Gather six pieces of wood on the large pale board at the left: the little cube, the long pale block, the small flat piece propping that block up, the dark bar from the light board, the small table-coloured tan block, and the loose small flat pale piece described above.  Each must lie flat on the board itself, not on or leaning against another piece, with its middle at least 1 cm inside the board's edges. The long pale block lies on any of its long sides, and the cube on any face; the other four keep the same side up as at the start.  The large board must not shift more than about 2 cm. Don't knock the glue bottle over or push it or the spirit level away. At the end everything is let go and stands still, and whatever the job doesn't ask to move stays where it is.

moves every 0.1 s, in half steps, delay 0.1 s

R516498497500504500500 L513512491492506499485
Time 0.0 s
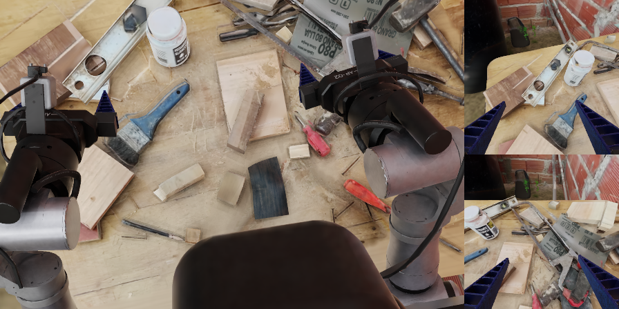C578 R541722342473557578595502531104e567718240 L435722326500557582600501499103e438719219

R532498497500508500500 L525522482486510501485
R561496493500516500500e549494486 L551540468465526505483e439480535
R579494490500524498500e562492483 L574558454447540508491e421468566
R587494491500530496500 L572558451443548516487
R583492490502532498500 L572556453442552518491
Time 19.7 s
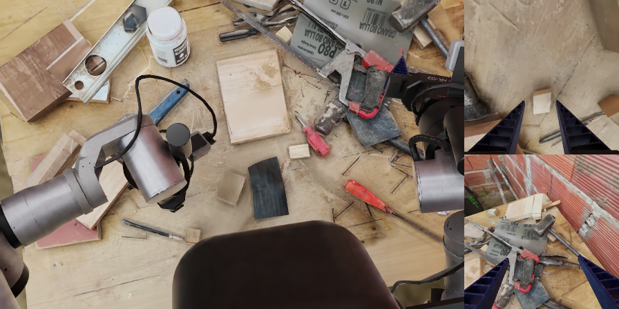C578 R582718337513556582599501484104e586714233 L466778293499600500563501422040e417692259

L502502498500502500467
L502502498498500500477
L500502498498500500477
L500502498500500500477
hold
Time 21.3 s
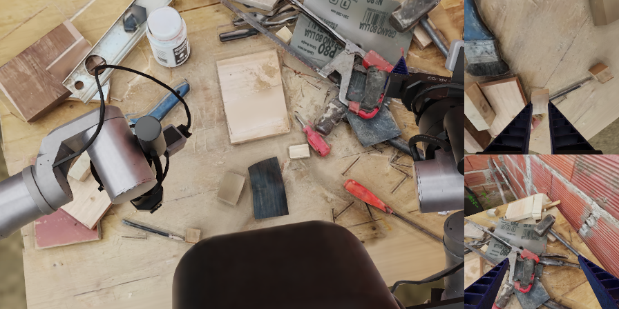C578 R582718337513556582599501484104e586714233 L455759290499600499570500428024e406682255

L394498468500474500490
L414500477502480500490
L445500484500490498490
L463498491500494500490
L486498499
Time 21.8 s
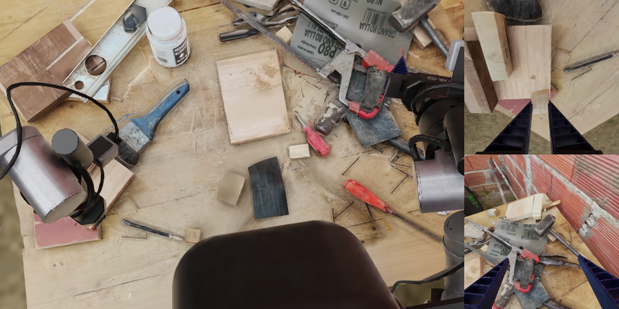C578 R582718337513556582599501484104e586714233 L433758283500600499581500441024e391674241

L496498502
L502496504
L502496504
L500496504
L500496504
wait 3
L500508500
L500516500
L498534498
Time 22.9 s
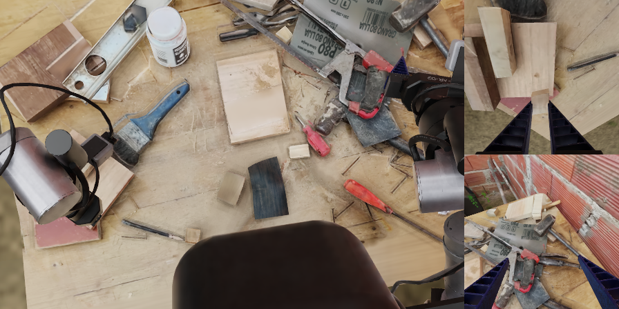C578 R582718337513556582599501484104e586714233 L432758283500600500581501442024e391674240

L500548496
L500546494
L500540494
L500528496
L502518494
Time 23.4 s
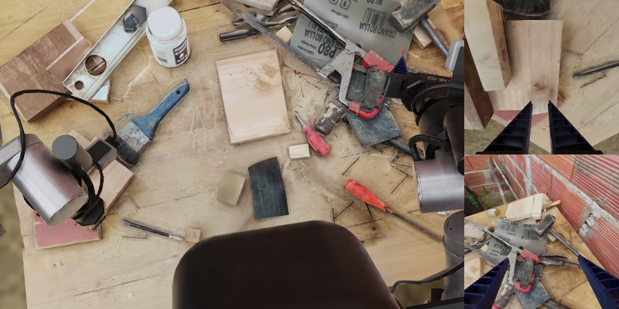C578 R582718337513556582599501484104e586714233 L431767284500600501581501442024e392678239

L502510496500500500514
L500508496498500500512
L500506496498500500510
L502504496
L502502498
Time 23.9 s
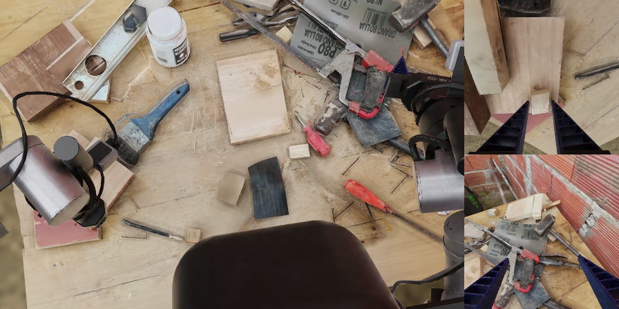C578 R582718337513556582599501484104e586714233 L431769283499600500581500442034e393679239

L502502498
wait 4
L500484500
L500468500
L514434501502508500500
L530410496502516500500
L575436490504542500519
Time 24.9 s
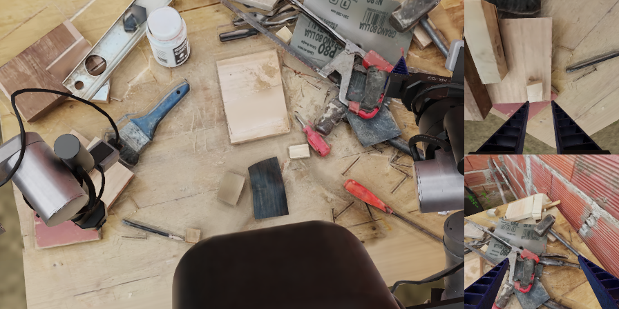C578 R582718337513556582599501484104e586714233 L433763282499600498580499440034e392676240

L608474480504566500519
L623498470500578498511
L608504474500578498500
L608510474500576500500
L610510475500576500500
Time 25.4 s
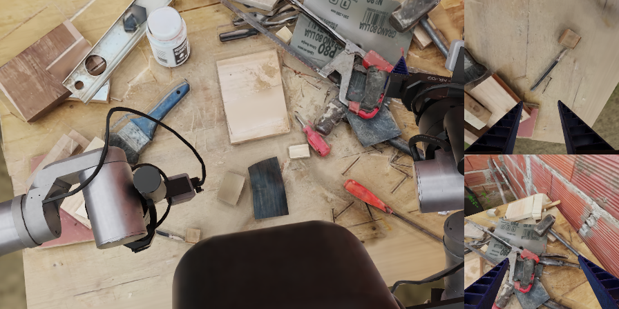C578 R582718337513556582599501484104e586714233 L460756276500600500530500405053e403681254

L598518476500562500500e575510562
L580526482502546500500e568502551
L547526492502528500500
L520524496500514500500
L504514500
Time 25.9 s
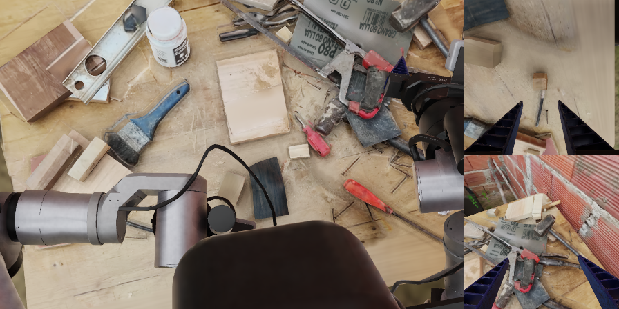C578 R582718337513556582599501484104e586714233 L480761271500600500488500401053e419685265

L502506500
hold
Le502494506
Le502494506
hold
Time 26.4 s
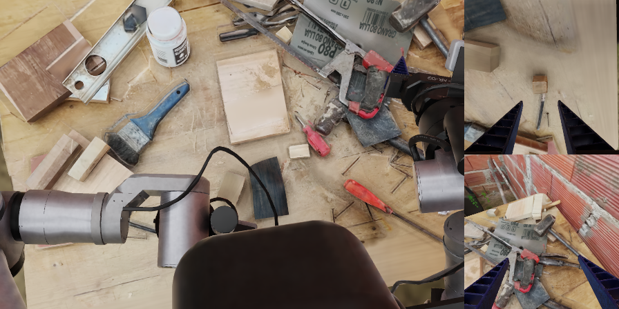C578 R582718337513556582599501484104e586714233 L481763271500600500485500401053e420685266

hold
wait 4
L500510500500502500500
L500520500
L500540500500504500500
L500556498500506500500
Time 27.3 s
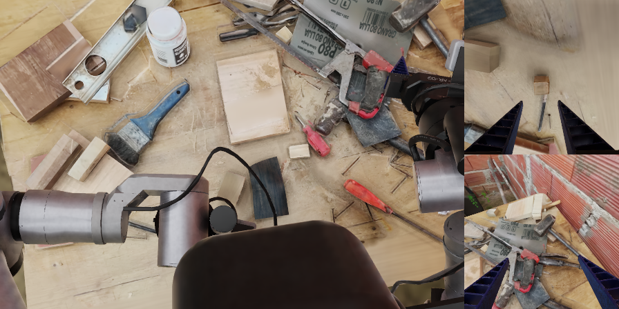C578 R582718337513556582599501484104e586714233 L480765272500600501484501401053e420686265

L500554494
L500546494
L502530496
L502518496
L504508498500502500460
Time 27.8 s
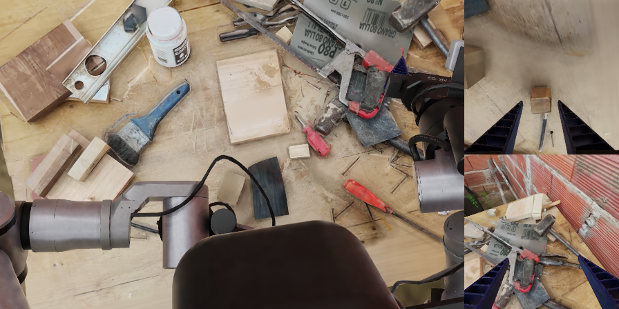C578 R582718337513556582599501484104e586714233 L480776272500600501483501402053e421690263

L502504496500502500460
L502502498500500500461
L502502498498500500475
L504500496498500500475
L502500498500500500475
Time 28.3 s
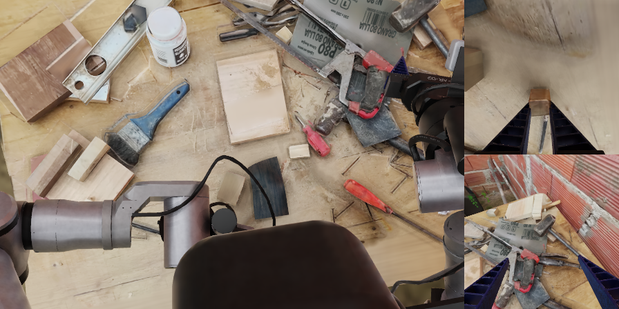C578 R582718337513556582599501484104e586714233 L480777272499600500482500402026e421690263

L504500498
L502502498
L502500498
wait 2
L502486498
L500472498
L498436506
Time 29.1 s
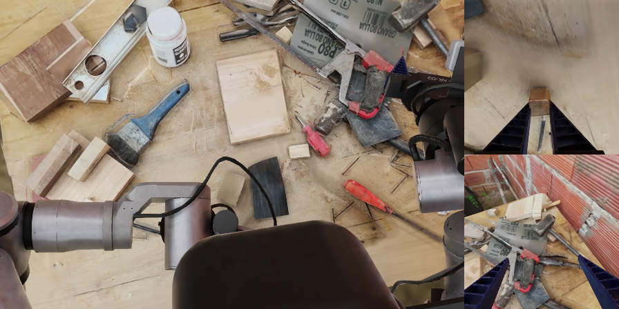C578 R582718337513556582599501484104e586714233 L480776271499600500482500402026e421690263

L493408511502496500490
L457410531502466498490
L420424546502438498490
L402456552502422500490
L408482549502420500490
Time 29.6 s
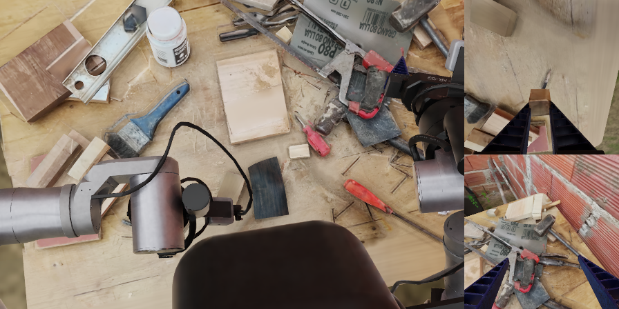C578 R582718337513556582599501484104e586714233 L469757276500600500513500401026e411680262

L404498547500420500490
L404500549502420500490
L406502547502430500490
L410502543500442500490
L433500533500462500490
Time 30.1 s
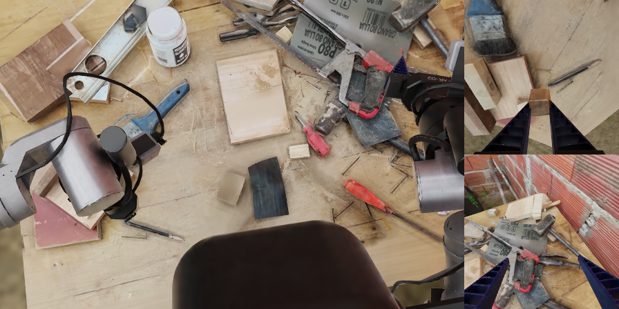C578 R582718337513556582599501484104e586714233 L445757287500600500572500431026e398674252

L458498523500478500490
L483498511500492500490
L492498505
L498498502
L498498504
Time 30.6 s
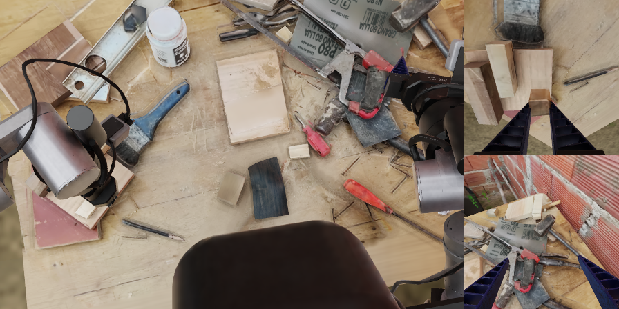C578 R582718337513556582599501484104e586714233 L438757291500600499581500441026e395673249

L498498504
L498498502
L498498502
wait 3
L500508500
L500516500
L500534498
L502546496
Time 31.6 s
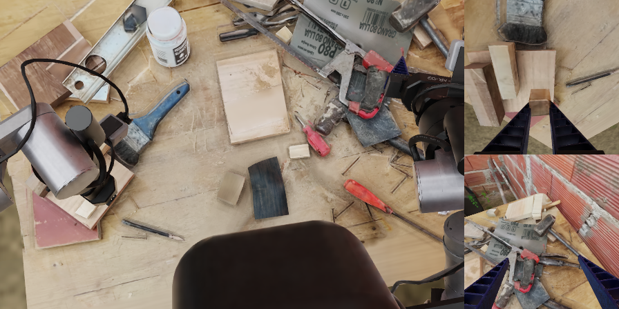C578 R582718337513556582599501484104e586714233 L438759292500600501581501441026e396673249

L500544494
L500538494
L500526496
L500518496
L502510498500500500514
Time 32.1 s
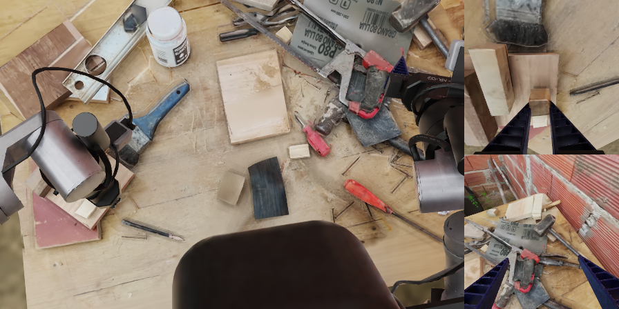C578 R582718337513556582599501484104e586714233 L438767292500600500581500441026e397677249

L502508496500500500512
L502504496498500500510
L502504496
L502502496
L502502496
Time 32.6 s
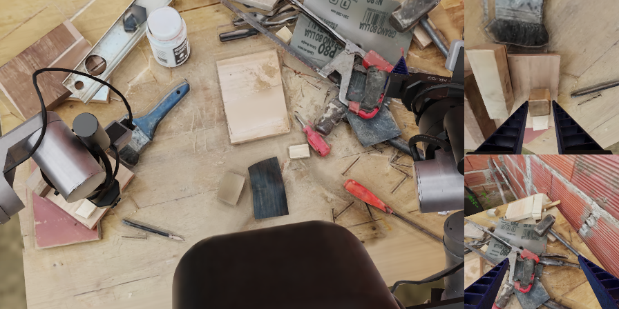C578 R582718337513556582599501484104e586714233 L437768292500600500581500442037e397678249

hold
hold
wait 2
L500482500
L500462500
L525434508502498500500
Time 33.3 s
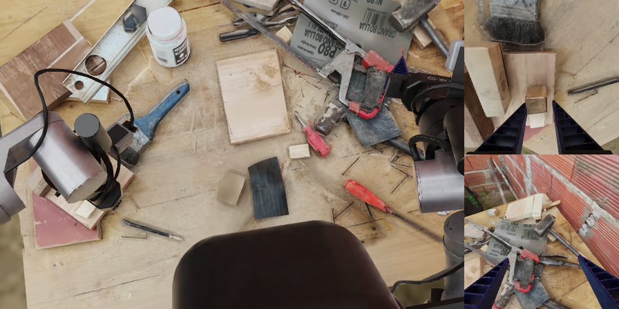C578 R582718337513556582599501484104e586714233 L438766290500600499581499441037e398678250

L553418510502496500500
L601446514504492498528
L631482514504488500528
L644504507500488500516
L638506511500486500500
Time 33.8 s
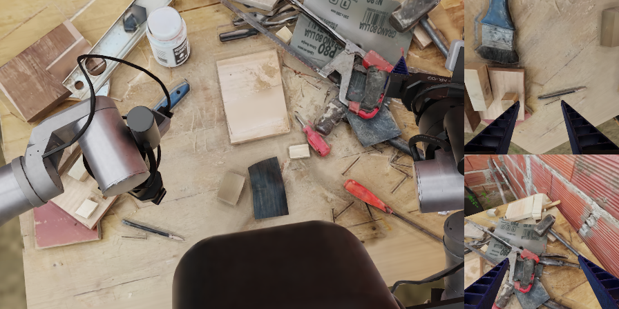C578 R582718337513556582599501484104e586714233 L460755292500600500586500449063e408679260

L635510513500484500500
L635510513502484500500
L616518509502488500500
L596524508500492500500e588496529
L554528508500494502500e553488520
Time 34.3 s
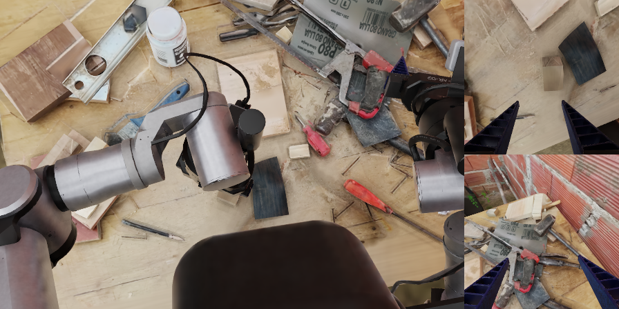C578 R582718337513556582599501484104e586714233 L494758294500600500592499460064e435686272

L523526508
L504518502
L502506502
hold
hold
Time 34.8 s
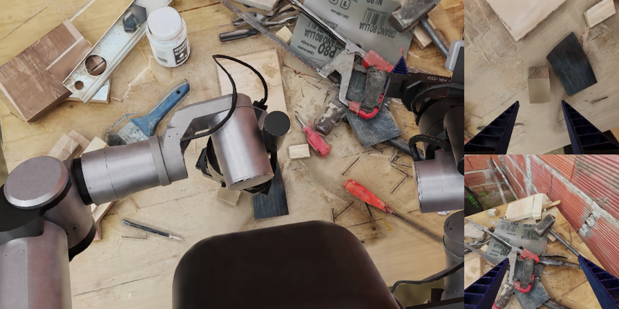C578 R582718337513556582599501484104e586714233 L499762294499600500592500462064e442685274

hold
L498510500
L496520500500498500500
L494538498
L496552496
L498550494
L498540496
